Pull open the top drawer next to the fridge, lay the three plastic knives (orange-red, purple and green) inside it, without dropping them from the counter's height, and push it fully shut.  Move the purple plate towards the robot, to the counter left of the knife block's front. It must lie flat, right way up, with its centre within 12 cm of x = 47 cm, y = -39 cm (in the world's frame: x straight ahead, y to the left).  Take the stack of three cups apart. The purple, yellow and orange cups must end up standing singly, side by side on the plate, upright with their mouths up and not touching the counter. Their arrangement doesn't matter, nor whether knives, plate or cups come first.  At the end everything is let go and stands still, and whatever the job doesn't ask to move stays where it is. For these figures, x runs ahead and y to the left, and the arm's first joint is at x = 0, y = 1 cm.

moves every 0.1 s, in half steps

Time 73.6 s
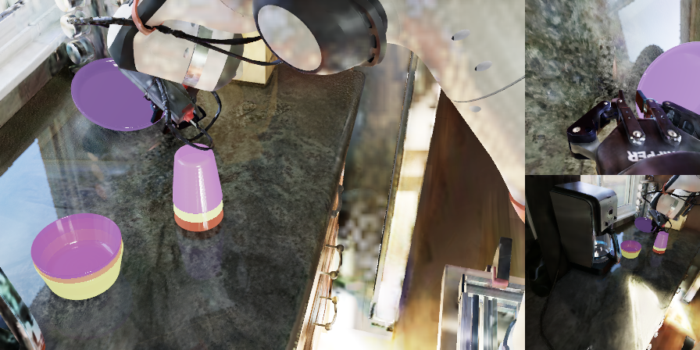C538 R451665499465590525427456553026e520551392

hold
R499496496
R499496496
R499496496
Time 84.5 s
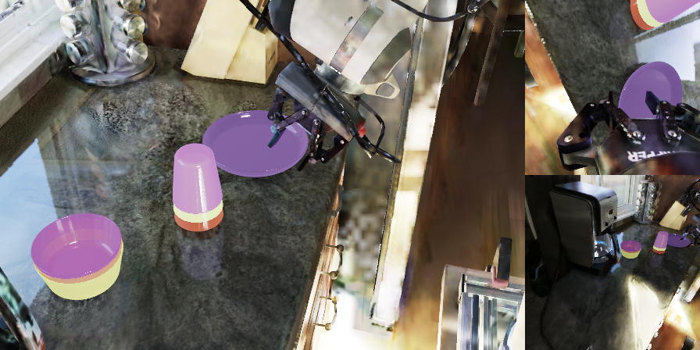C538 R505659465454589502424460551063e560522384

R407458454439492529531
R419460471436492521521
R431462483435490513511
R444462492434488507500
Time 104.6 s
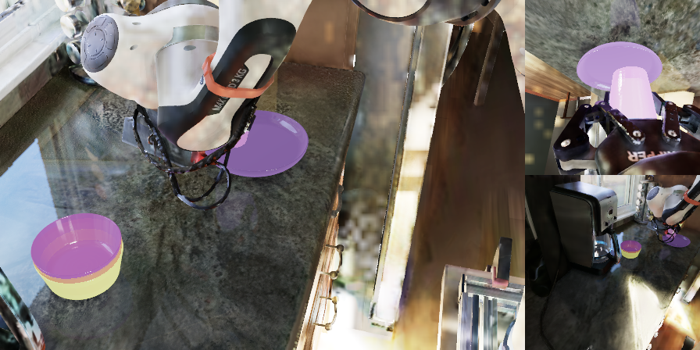C538 R486648479542567560418500557070e531533376

R501534554528504480490
R497536539520504487490
R494528531515502492490
R491524525513502494490
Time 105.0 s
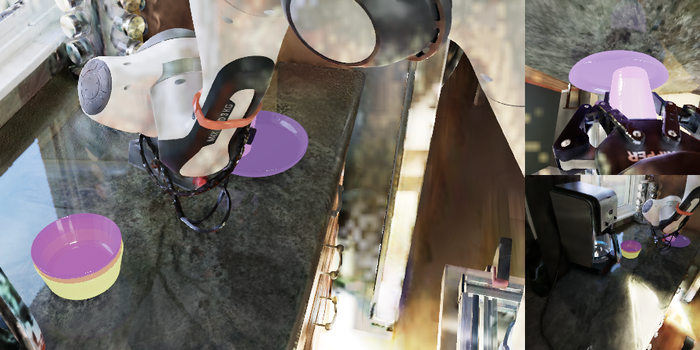C538 R487656482547561564419501559070e523540376

R491512523510500497490
R491504521508500497490
R491496519508500497490
R493496519508500497490
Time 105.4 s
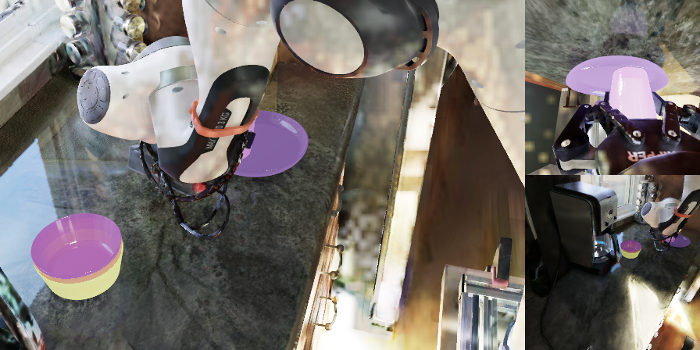C538 R487657483547560565419501558070e521542376

R494496517506500497490
R494496517506500497490
R496496517506500497490
R500496514
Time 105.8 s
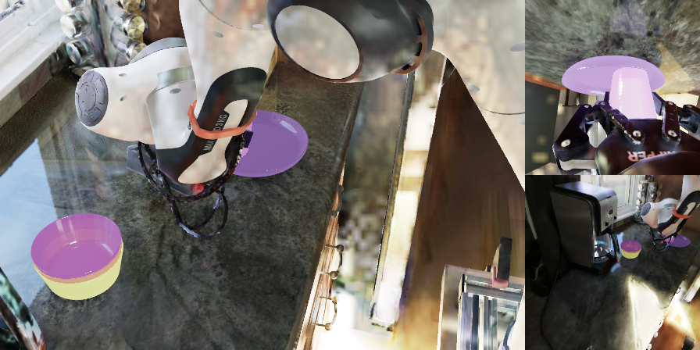C538 R486657484547558566419500558070e521543376

R501496510
R503496504
R504496499
R504496497
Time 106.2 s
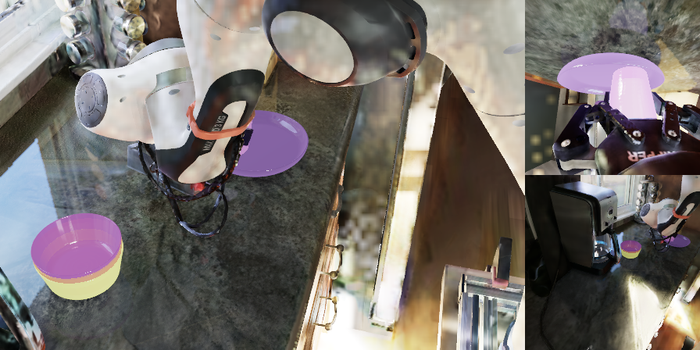C538 R486657486548557567419500558070e520544376

R501498496
R501498496
R499498496
R499498496
R499500496
R499500496
R499500496
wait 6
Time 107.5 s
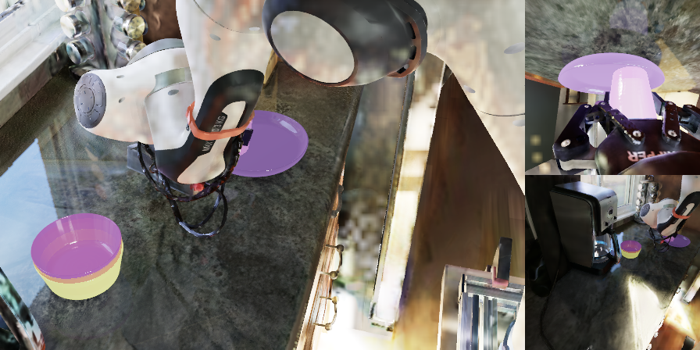C538 R486657485548557567419500558070e520544376

R502498498500500500519
R502500498500500500519
R502500498500500500519
R502502498500500500512
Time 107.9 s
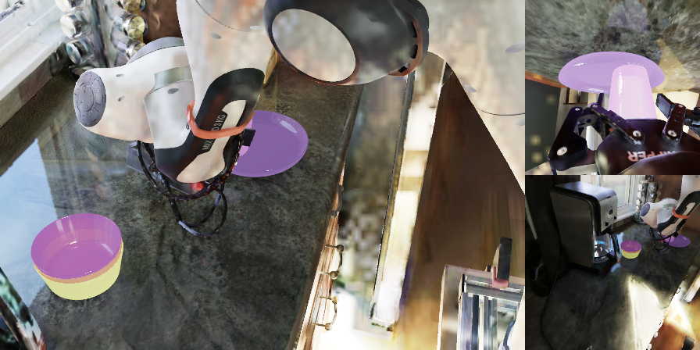C538 R486656485548557566419500559088e520543376

hold
R502502498
R502502498
R502502500
R502502500
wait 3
R495484495495500505500
R490466489491500507500
R485444482480498515500
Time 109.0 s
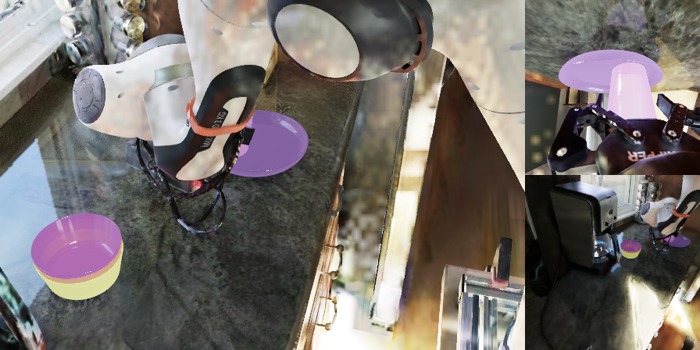C538 R485655485547558566419499558088e522542376

R482426474468496519500
R490434475453490523500
R497448480443484526500
R504466487437478529500
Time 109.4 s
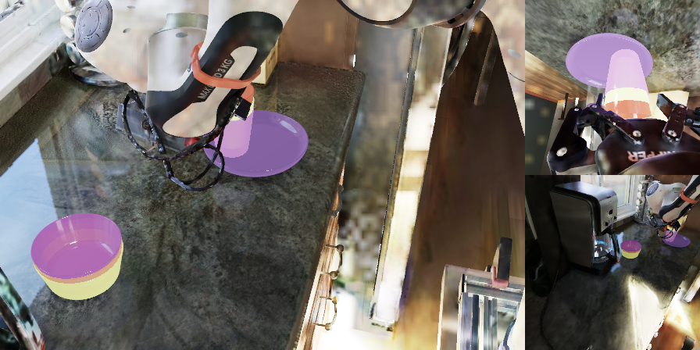C538 R483645483539573556417503555088e532533378

R505478493436474531500
R501482494438472533500
R495484495440472533500
R491488495442472532500
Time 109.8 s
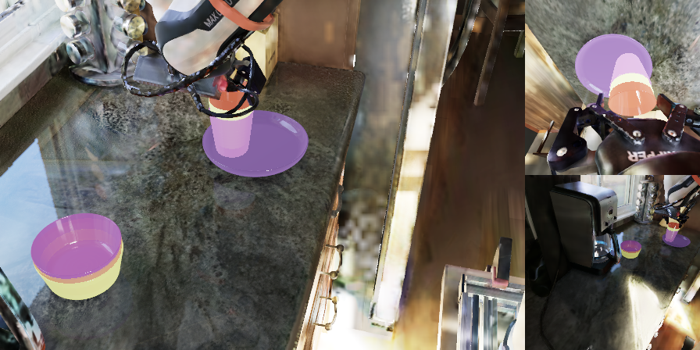C538 R485641482523592533411506544088e544528383

R490492497442472532500
R488500504448474531500
R489506510453476527500
R488510512465482521500
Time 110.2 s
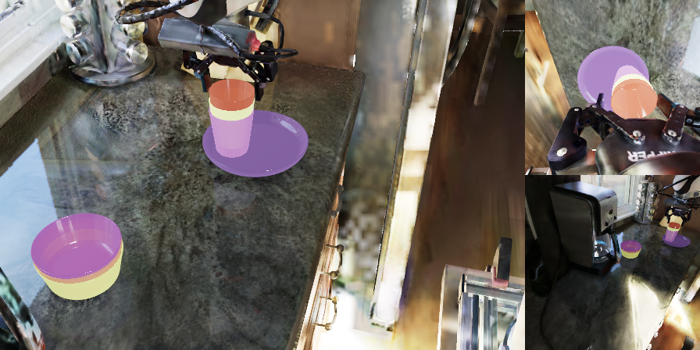C538 R486640481506599510405503532088e548527387

R486514512472486516500
R482516513483490508500
R480518513489494506500
R480518515492496503500
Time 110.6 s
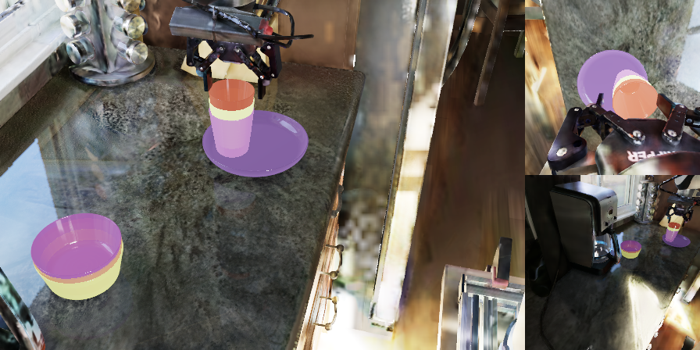C538 R486640481502600502404501528088e549527389

R482516515494498503500
R486514516
R488514516
R490514516
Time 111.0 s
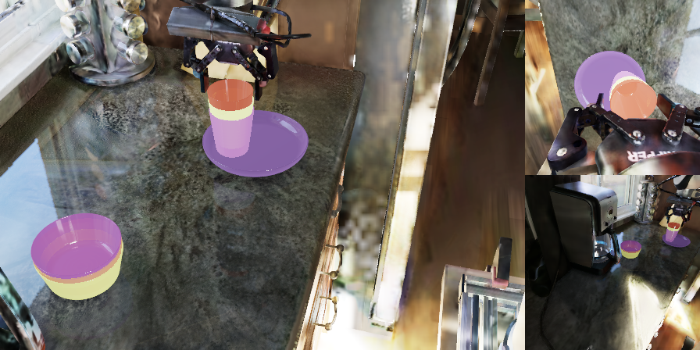C538 R485641482501600500404501527088e547528390

R494510513
R495504507
hold
R500496498
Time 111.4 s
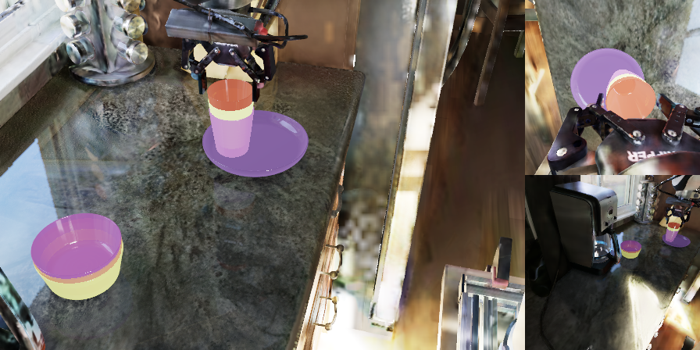C538 R484642483501600499404501527088e545530391

R502494498
R501496496
R503496495
R503498495
R503498495
R503498495
R503498495
R503498495
R503498495
R501498496
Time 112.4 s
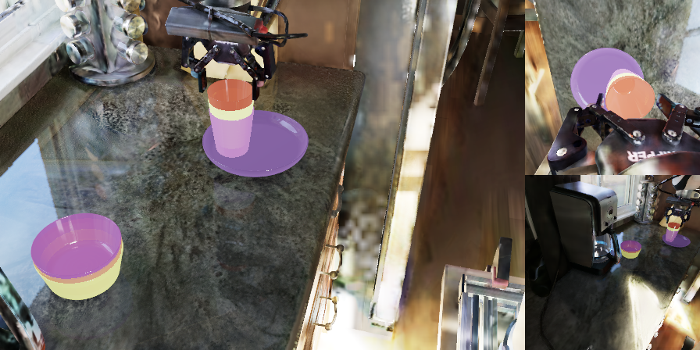C538 R484642484501600499404501527088e545530391

R501500494
R501500496
R501502496
hold
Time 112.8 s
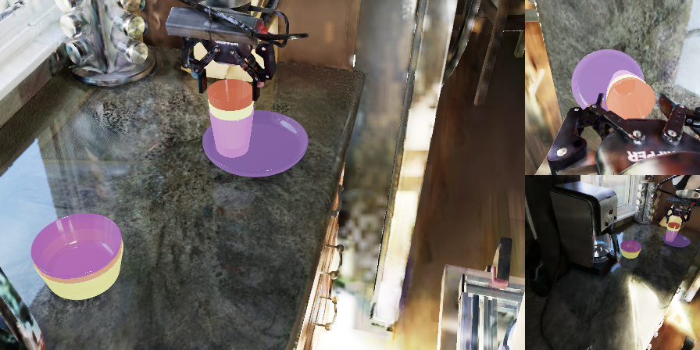C538 R484642483501600499404501527088e546530391

hold
hold
hold
hold
R499500504502500500460
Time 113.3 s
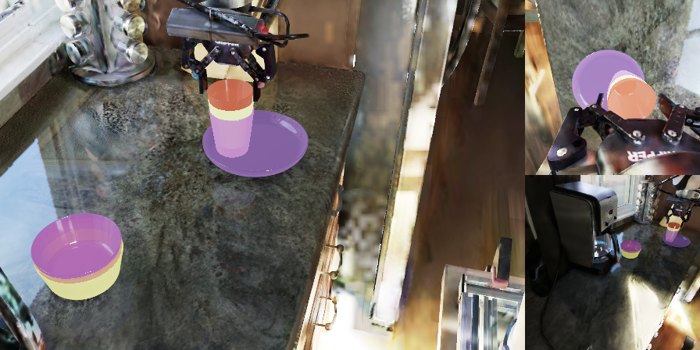C538 R484642483501600499404501527087e546529391

R499500504502500500460
R499500504502500500460
R499500504502500500460
R499500504502500500460
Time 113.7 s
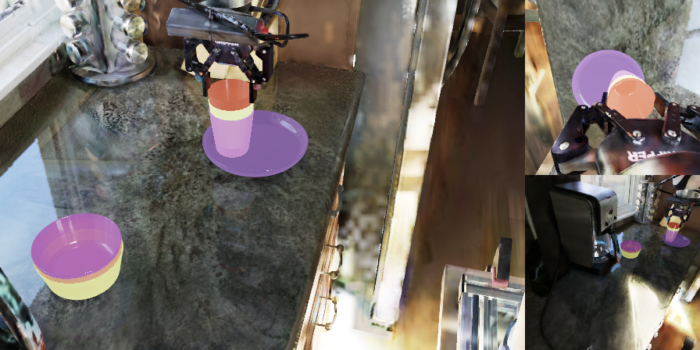C538 R484642483501600499404501527076e546529391

R499500504502500500460
hold
hold
hold
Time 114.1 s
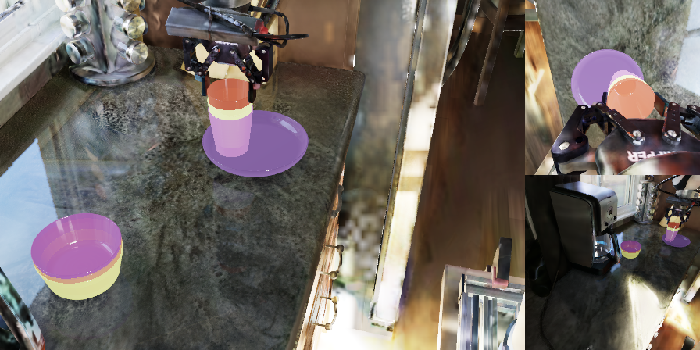C538 R484642483500600500404500527076e546529390

hold
R502478502
R502454502
R502410500
R502374498
R519360507
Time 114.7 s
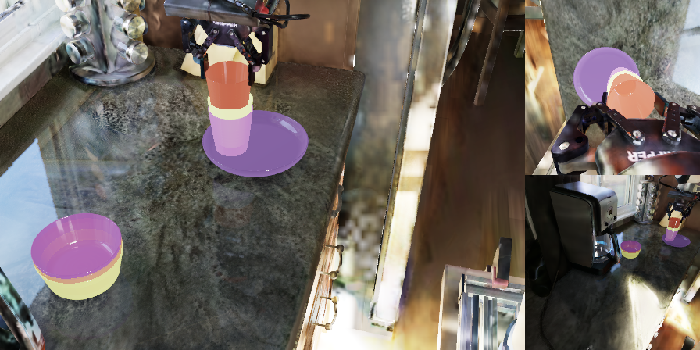C538 R484631484499600501403499526076e549527389

R539360519
R575404546
R604446566
R595514561495500497490
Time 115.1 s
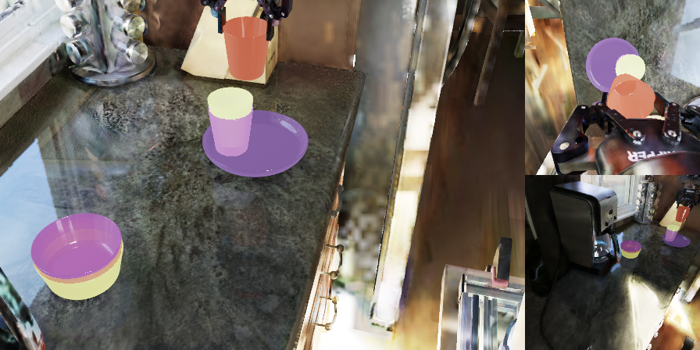C538 R493616490499600502404498528076e554525387

R573564548495498497490
R533602522494496497490
R501624508496496499490
R486630502
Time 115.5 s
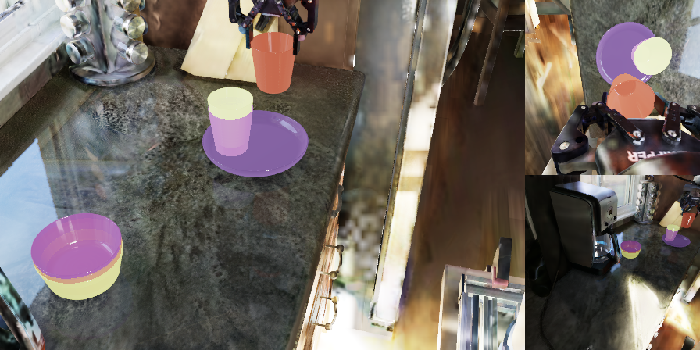C538 R502628494501600501404501529076e553526391

R484624500
R486600500
R488576502
R488556502497498505490
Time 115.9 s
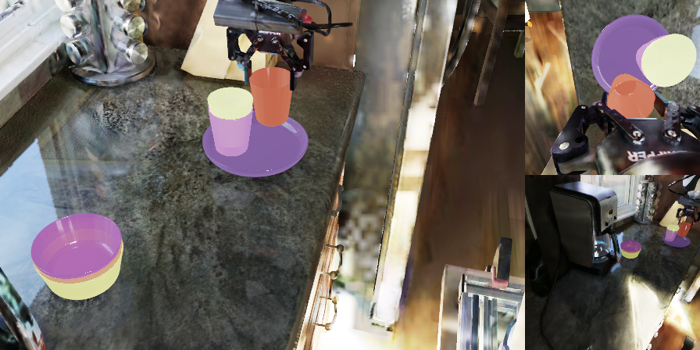C538 R501643494503600501404502528076e548530394

R488546504497498506490
R488542504497498506490
R490542503497498505490
R492532503
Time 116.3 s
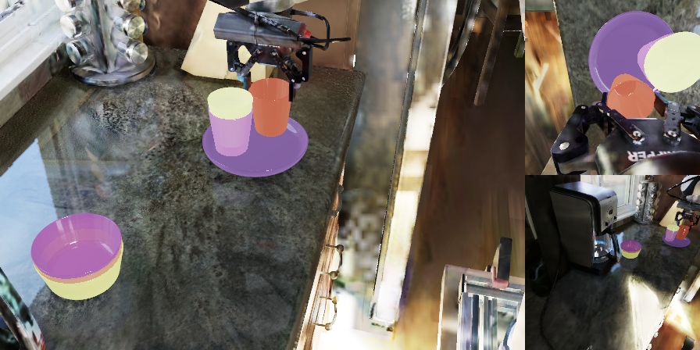C538 R501649494502600501404502528076e546531395

R492522503
R490514503499498504490
R490508503499498506490
R492506503
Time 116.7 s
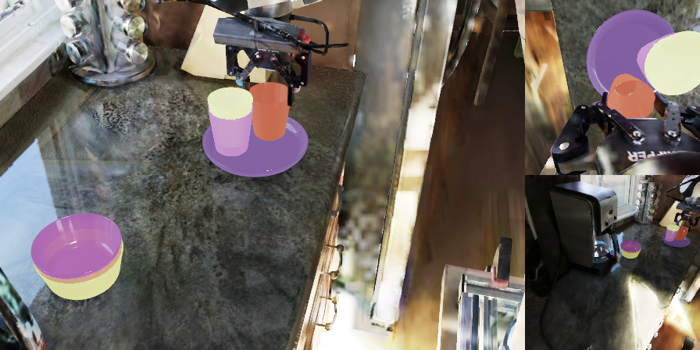C538 R500650494501600500404501528076e546532396

R496504503
R498504500
hold
hold
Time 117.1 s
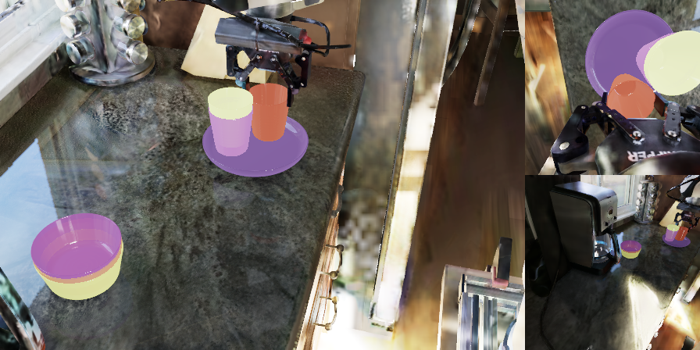C538 R500651494500600500404500527076e546532396

hold
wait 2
R500500500500500500514
R500500500500500500513
R500500500500500500513
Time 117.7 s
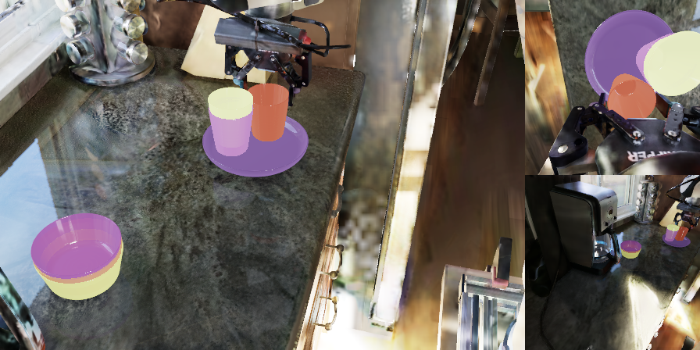C538 R500651494500600500404500527086e546532396

R500500500500500500506
hold
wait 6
R500476500500496500500
R500454500500492500500
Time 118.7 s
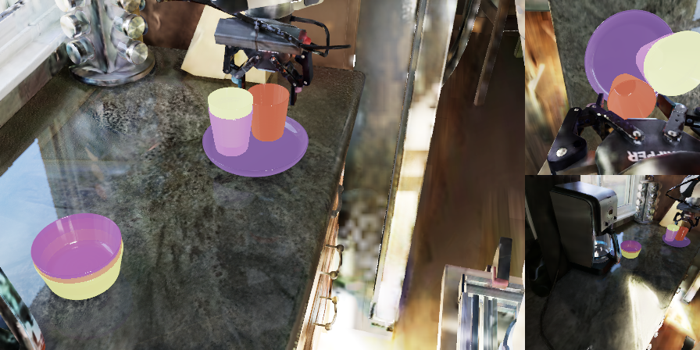C538 R500651495500600500404500527089e546532396

R494422497500478498500
R492394487498468498500
R480408472497452496500
R468434460497440494500
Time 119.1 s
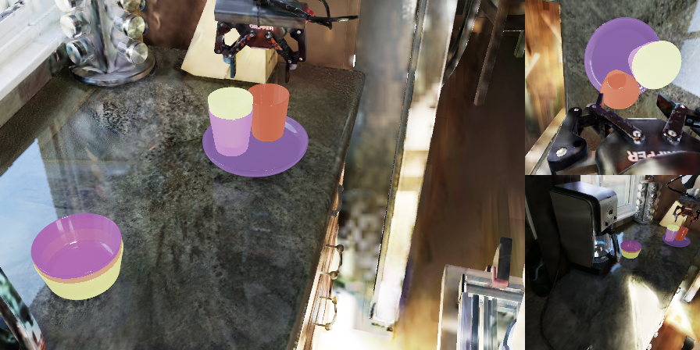C538 R496640494497600501401497510089e548530394

R461464451499432494500
R457484449499428492500
R457496451499430492500
R461500455499432492500
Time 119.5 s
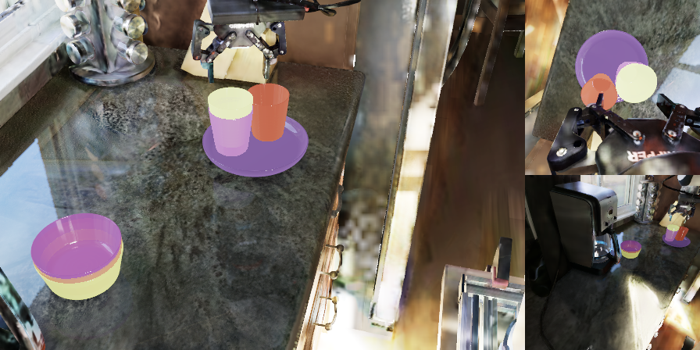C538 R487638488497600500403497476089e548529392

R477522469501448492500
R493542481501464492500
R507554493501480492500
R512558500501490494500
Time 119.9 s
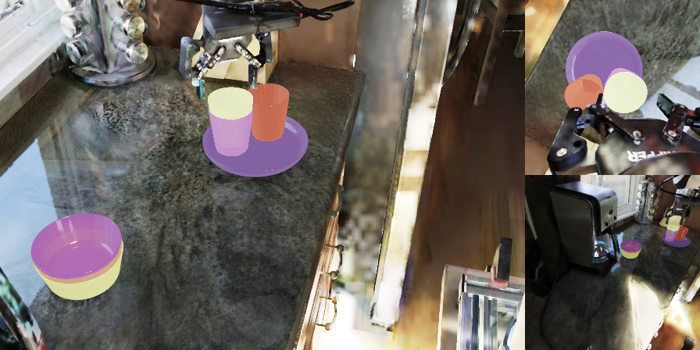C538 R483642484498600499409498459089e546530392

R512542502503494494500
R510524503
R508508501
R508500501
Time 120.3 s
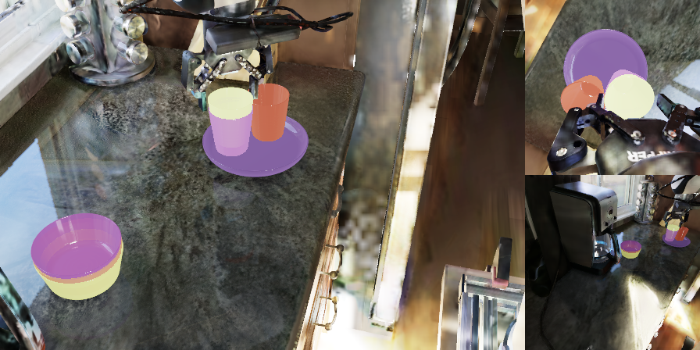C538 R483647484499600499410499457089e545531394

R508498501
R508498499
R508498499
R506498497
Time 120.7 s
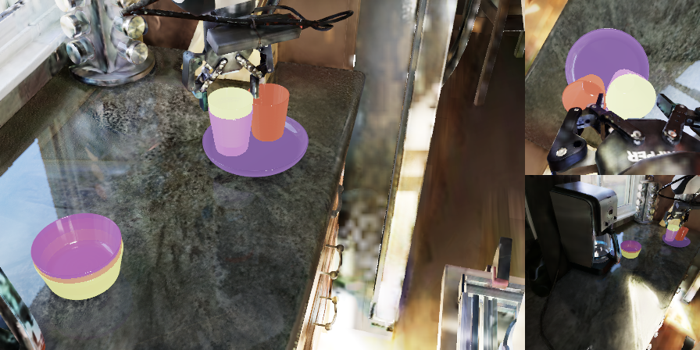C538 R484647485501600500410500456089e545531394

R506498497
R504496497
R502496498
R502496498
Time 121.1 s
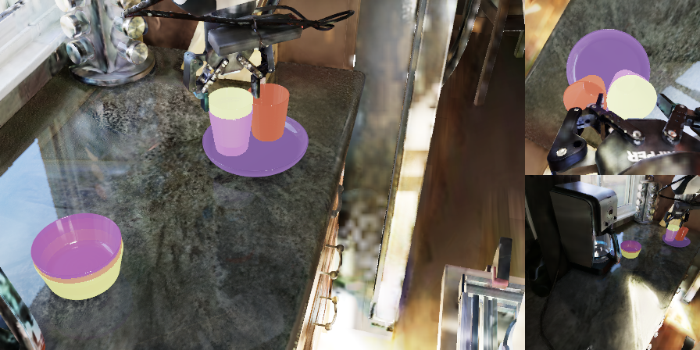C538 R484647485501600500410501456089e545531393

hold
hold
hold
hold
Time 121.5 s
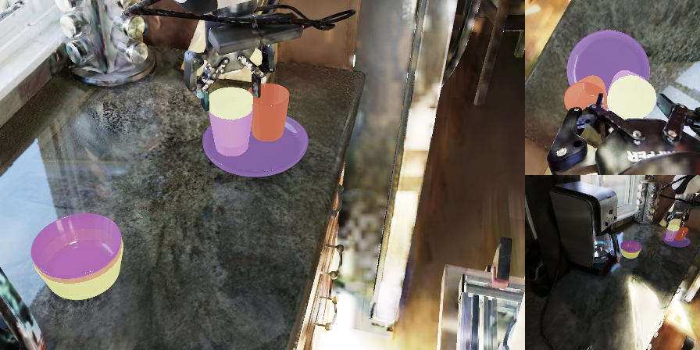C538 R485646484501600500410501457089e545531393

hold
R498502500500500500460
R498502500500500500460
R500500502500500500460
